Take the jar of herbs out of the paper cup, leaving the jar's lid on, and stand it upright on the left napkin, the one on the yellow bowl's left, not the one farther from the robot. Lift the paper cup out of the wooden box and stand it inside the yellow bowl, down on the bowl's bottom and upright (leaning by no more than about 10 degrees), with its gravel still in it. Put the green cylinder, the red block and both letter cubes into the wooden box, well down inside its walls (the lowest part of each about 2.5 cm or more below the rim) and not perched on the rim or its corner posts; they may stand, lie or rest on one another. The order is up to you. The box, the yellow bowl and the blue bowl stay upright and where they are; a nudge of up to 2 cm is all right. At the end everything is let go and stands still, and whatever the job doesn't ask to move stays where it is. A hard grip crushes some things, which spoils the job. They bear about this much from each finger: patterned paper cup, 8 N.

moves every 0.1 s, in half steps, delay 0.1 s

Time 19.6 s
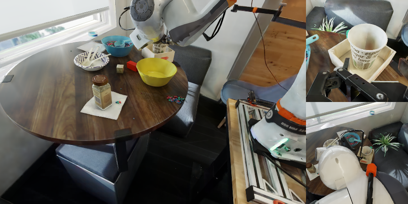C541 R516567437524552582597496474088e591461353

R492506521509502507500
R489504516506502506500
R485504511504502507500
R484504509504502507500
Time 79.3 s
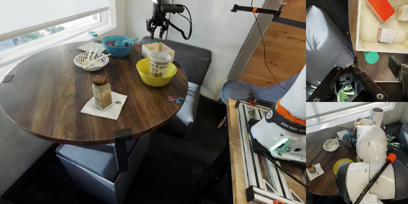C541 R513575472501600500417501445058e581478378

R498506497498510501500
R499504498
R498504497
hold
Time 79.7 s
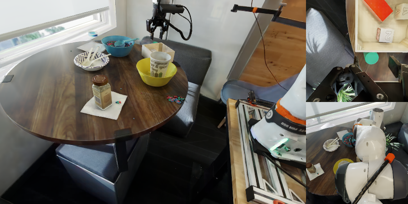C541 R513576471500600499414500449058e581478378

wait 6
R498500508
R493502516
R493508516
R493514516
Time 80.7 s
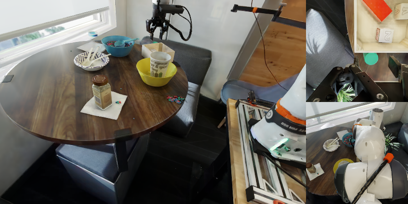C541 R513577471500600499414500449058e580478378

R493520516
R493526516
R491526517
R490526518
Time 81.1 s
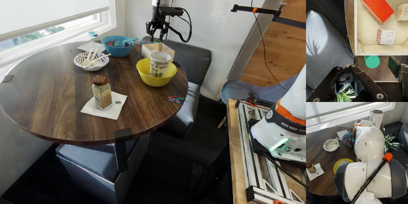C541 R514580471501600498413500450058e580479378

R488522519504496502500
R490522518504496502500
R490522518504496502500
R490522515
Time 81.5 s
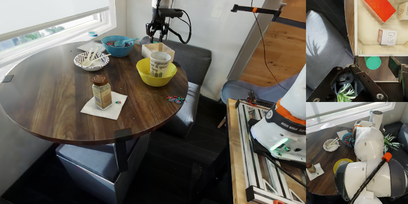C541 R513581471501600498413500450058e579480379

R492520514
R489514513
R489508513503496505460
R487502514503496505460
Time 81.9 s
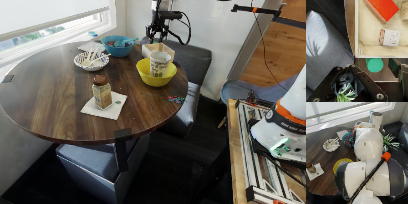C541 R513583472502600499413501450056e578481379

R491502512502496503460
R493502509501496502460
R494500506501498502463
R496500505501498502472
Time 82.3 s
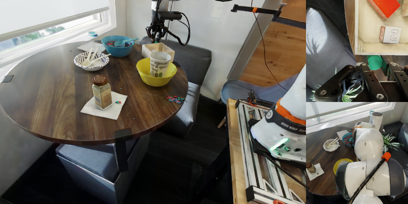C541 R512583473500600500414500449028e579481379

R497500502500500500472
R498500501500500500472
hold
hold
